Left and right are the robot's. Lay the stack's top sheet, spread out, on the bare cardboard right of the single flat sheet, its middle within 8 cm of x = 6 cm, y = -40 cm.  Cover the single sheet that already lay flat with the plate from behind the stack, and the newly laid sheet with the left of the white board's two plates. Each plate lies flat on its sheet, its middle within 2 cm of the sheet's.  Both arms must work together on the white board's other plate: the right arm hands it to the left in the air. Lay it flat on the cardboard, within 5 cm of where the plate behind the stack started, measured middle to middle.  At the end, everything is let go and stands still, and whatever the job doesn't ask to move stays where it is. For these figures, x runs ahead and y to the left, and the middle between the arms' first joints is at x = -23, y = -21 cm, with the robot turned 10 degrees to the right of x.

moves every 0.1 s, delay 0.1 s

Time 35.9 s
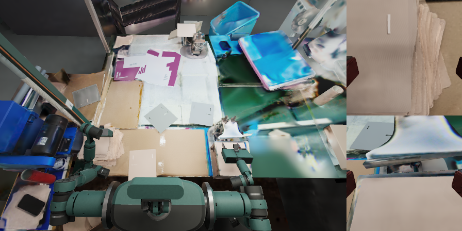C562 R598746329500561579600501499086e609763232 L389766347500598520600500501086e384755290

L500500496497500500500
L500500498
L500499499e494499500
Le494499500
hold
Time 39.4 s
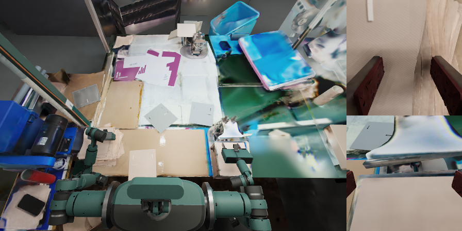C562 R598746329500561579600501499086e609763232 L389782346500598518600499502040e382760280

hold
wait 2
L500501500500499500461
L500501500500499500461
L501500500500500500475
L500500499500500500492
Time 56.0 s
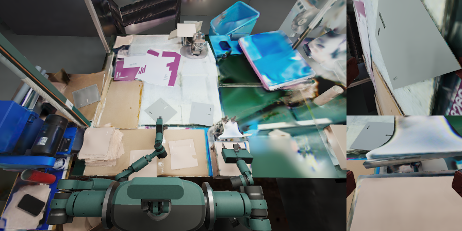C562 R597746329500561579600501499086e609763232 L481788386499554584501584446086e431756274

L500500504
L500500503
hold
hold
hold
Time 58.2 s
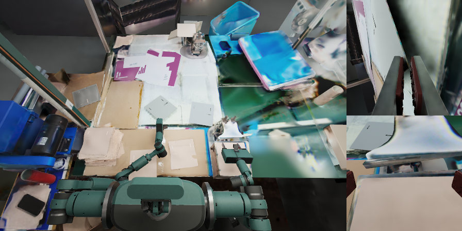C562 R597746329500561579600501499086e609763232 L481787387500554584501584446005e429758272

L504487486511510498496e480518475
L506478474515514497497e471523462
L507472461517517497497e465523453
L509466450517519497498e462519449
L510463442516518497499e463514449
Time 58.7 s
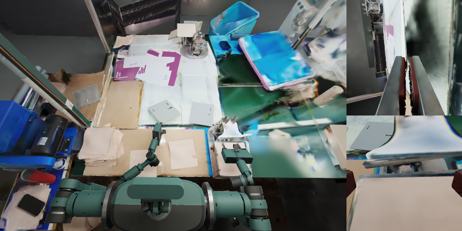C562 R597746329500561579600501499086e609763232 L484773372526528592495596473002e416766256

L508463442515516497499e467508453
L505469452511513497499e474504462
L502481469506508498499e484501477
L501494487502503499499e494500491
L500500498
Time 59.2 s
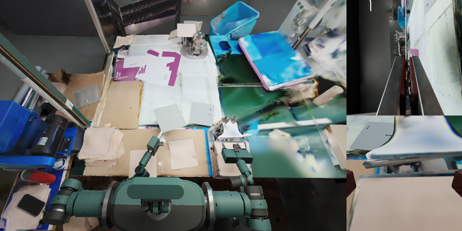C562 R597746329500561579600501499086e609763232 L487760353544511589495599490002e404769239

hold
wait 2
L501502497500501501499e498500499
L505508489499505502499e491501498
L509515478497510503499e483501496
L512521468496514504499e475501494
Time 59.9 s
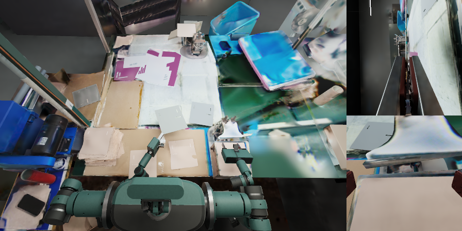C562 R597746329500561579600501499086e609763232 L489763348550513585492599489002e399769238

L513524458496517504500e470500493
L513524451496518504500e467498492
L512523447495519503500e466497492
L509519446496519501500e466495493
L506515448496517500500e468494494
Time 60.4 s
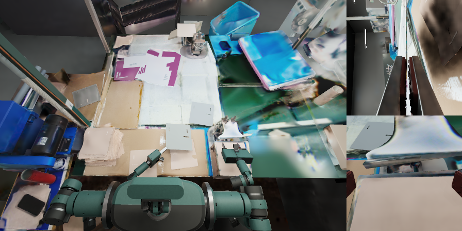C562 R597746329500561579600501499086e609763232 L495774323575522563482598487001e384768235

L503511454496514500500e473494496
L501507465497511499500e479495497
L500504479499507500500e488497498
L500501492e496499500
hold
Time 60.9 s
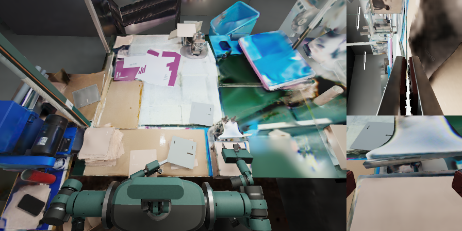C562 R597746329500561579600501499086e609763232 L496778308584524549479597487001e375766233

hold
hold
hold
L500506500497500504500
L500511500494500508500
L500510501495500508500
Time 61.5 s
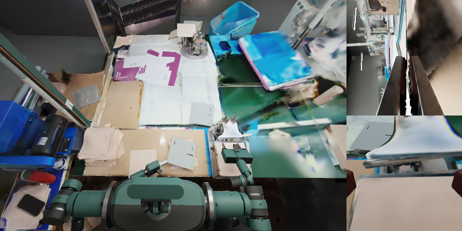C562 R597746329500561579600501499086e609763232 L497779308582531548474595483002e375766235

L499510500495499507499e511503499
L499509500495499507499e515503493
L501509499494500506499
L500507500496500505498
L499506500497500505498e515502491
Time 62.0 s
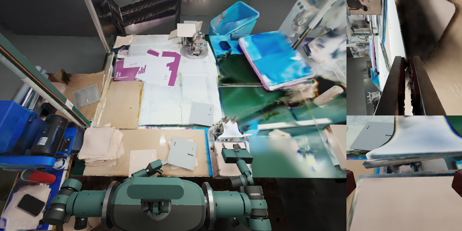C562 R597746329500561579600501499086e609763232 L496784307578544544463590476003e380768237

L500506500496500505498e519502487
L501507500496499504498
L500506500497500503498
L499505500497500503497
L499504500498500504497e521500484
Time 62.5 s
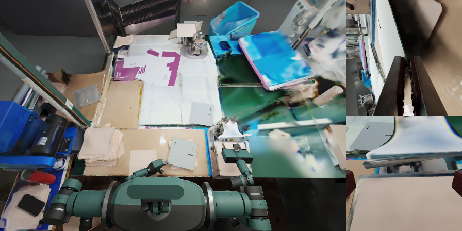C562 R597746329500561579600501499086e609763232 L496787307574552542457585471004e386768234

L500503500498500503497e524499477
L501504499497499501497
L500504500498499502497
L500504500498500503497e519498488
L500504499498500503497e523497484
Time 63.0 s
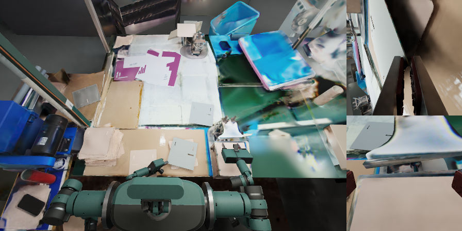C562 R597746329500561579600501499086e609763232 L496789308571557540451582470004e394768230

L500504499497499502497
L499504500497500503497
L499504500497500503497e519497491
L500504500498500503496e523495486
L501504499497499502496
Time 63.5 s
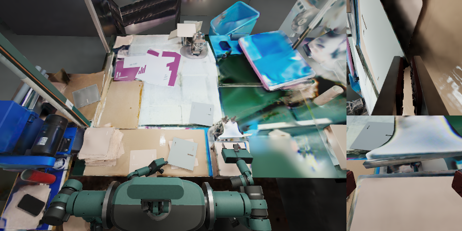C562 R597746329500561579600501499086e609763232 L496791308568562538448578465005e402767226

L500502500
hold
Le503499497
Le503499497
hold
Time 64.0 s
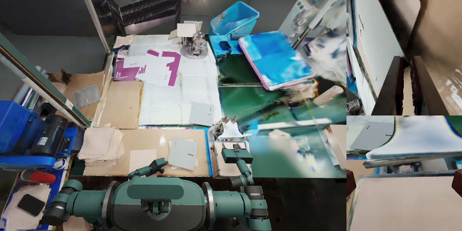C562 R597746329500561579600501499086e609763232 L496791307568564537447577464005e405766224

hold
L498500499500500500515
L496500498500500500515
L496500497500500500507e508495487
L496499497e511494484
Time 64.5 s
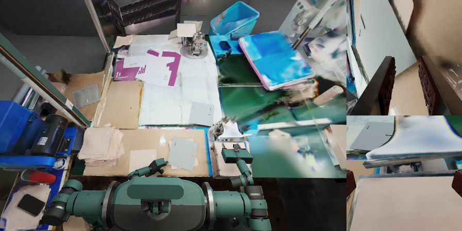C562 R597746329500561579600501499086e609763232 L494792306567565537446576464019e405766222

L496499497
L497499497
L497499498e507495489
L497500498e510494488
L497499498
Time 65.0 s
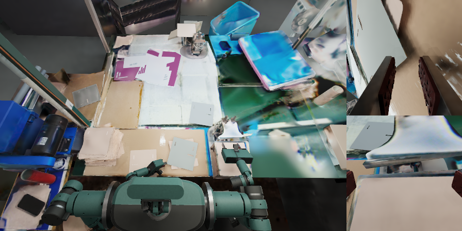C562 R597746329500561579600501499086e609763232 L493792305567564537447576464019e408763217

L498499498
L497495498
L497490498e513494490
L499493499e514494491
L500498500
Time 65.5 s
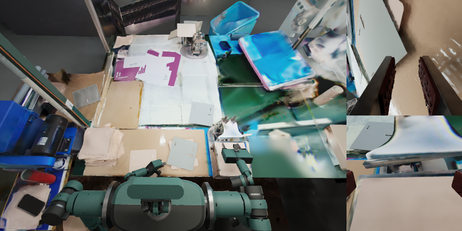C562 R597746329500561579600501499086e609763232 L492789305567564537447577463019e411762214

hold
hold
hold
L500494500501500500540
L499488500501500500540
L499486499500500500540
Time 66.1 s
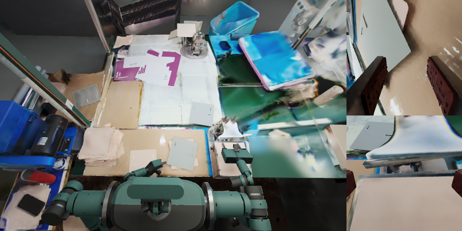C562 R597746329500561579600501499086e609763232 L491787304567564538447577464052e413761213

L499486499500500500534e517494495
L499489500500500500517e519492493
L500489500
L499487499
L499486499
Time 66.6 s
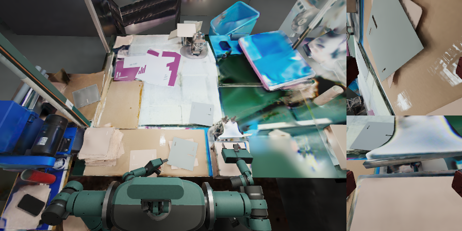C562 R597746329500561579600501499086e609763232 L490780304567564537447576464086e420759212

L499486500e517493497
L499489500e518491496
L498491504
L496491508
L495489510
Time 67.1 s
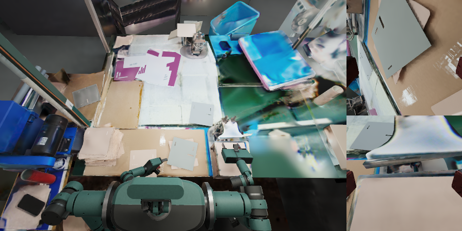C562 R597746329500561579600501499086e609763232 L489775305567565537447576463086e426757212

L495489509e515497509
L495490509e517496508
L496490510
L496490510
L497493507
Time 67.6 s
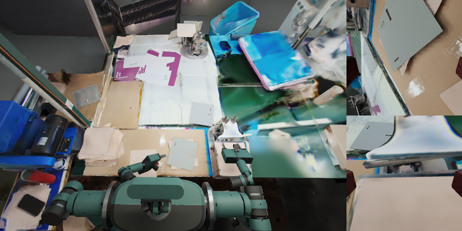C562 R597746329500561579600501499086e609763232 L487769310567565537447576463086e431756218

L496493507
L495491508
L495489510e514497513
L496489510e515496513
L496490510
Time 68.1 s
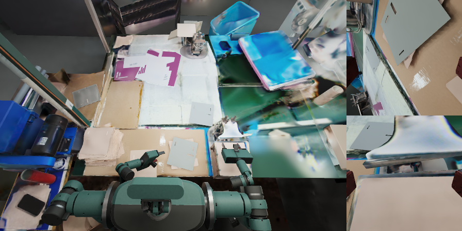C562 R597746329500561579600501499086e609763232 L485765314567565537447576463086e435756224

L495490510
L495489510
L497492507
L499496503
hold
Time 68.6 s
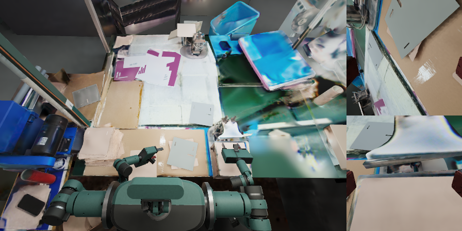C562 R597746329500561579600501499086e609763232 L483761317567564537447576463086e438756230

hold
hold
L503500502501501500500e497502503
L510500508503502500500e490508510
L519500515505504501500e480515521
L525503521507505502500e470519532
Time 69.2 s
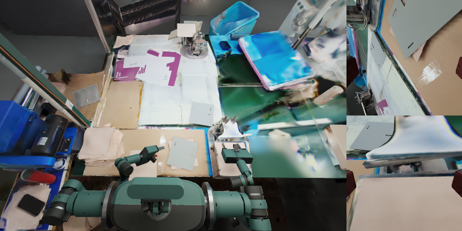C562 R597746329500561579600501499086e609763232 L487761321568563538446578468086e433759237

L526509526508505502500e460521542
L522517532506504502500e452518553
L513525542504502503500e447512564
L499529555503498504500e443503571
L481529569501494503500e441492574
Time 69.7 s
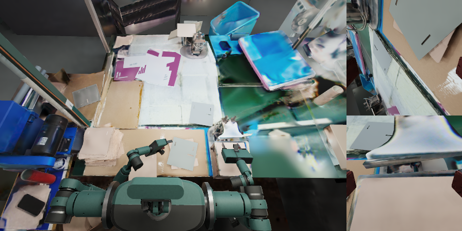C562 R597746329500561579600501499086e609763232 L497771340567562540442578476086e410764263

L463524582499490502500e440480573
L448513592498486501500e443470568
L438498595499483499500e448464560
L434485590500482497500e453462548
L438478577501484496500e462464536
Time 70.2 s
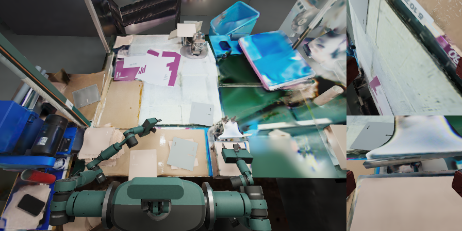C562 R597746329500561579600501499086e609763232 L470777385555564554452577458086e383753293

L450477559502487496500e472471525
L469484534501492497500e483482514
L488493513e494493505
L498498503
hold
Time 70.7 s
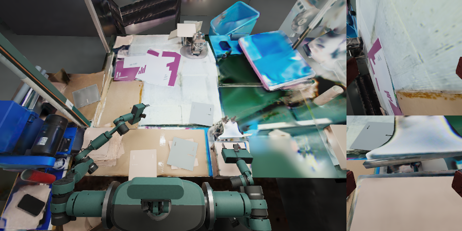C562 R597746329500561579600501499086e609763232 L455770402550560562461580453086e373743303

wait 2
L499501504500499500500e501500501
L497504515500495498500e504498504
L494507528500490496500e508496507
L490509538501488496500e512493511
L488510544501486495500e515491513
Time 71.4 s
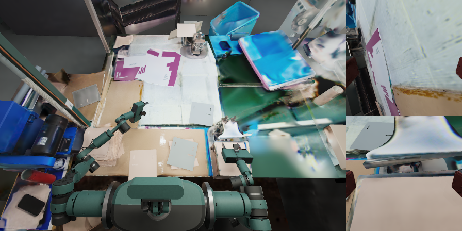C562 R597746329500561579600501499086e609763232 L452773412545558568472581449086e376742306

L487510545501486493500e517489514
L487509543502487493500e517488514
L487509538502489494500e517488514
L490508531501491495500e516488513
L492507524501493495500e514489511
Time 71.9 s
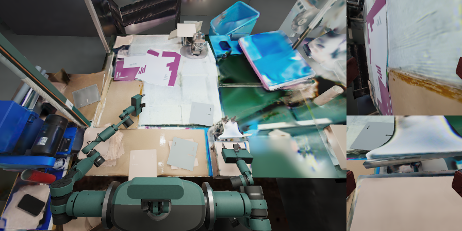C562 R597746329500561579600501499086e609763232 L445780433535553578494584446086e384736312

L494505517501496496500e510491508
L497503509e506495505
L500500504e503498502
hold
hold
